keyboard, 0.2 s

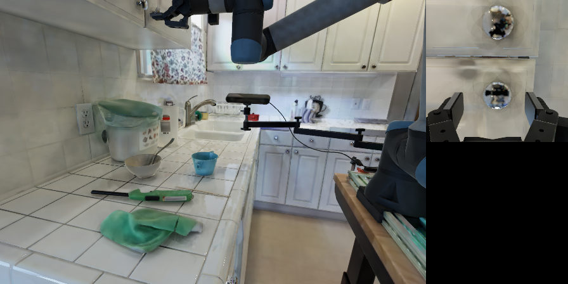R -158 -219 623, -96 0 27, 1 100 1, 58. Camera 304, 1 25 97, 100 -2 0

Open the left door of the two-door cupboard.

-
